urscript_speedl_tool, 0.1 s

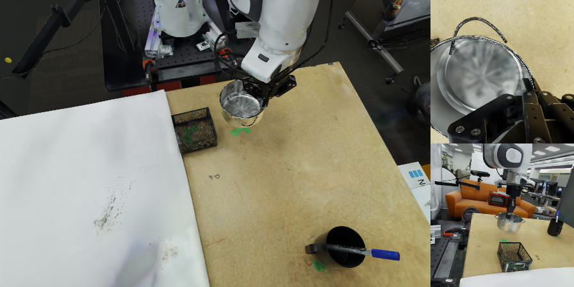R 125 589 422, 0 100 0, 100 0 8, 3. Camera 717, 0 89 45, 100 1 0

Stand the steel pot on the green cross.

speedl(in_tool([0.003, 0.012, 0.143, 0.00, 0.00, 0.00]), a=5)
rq_move(255)
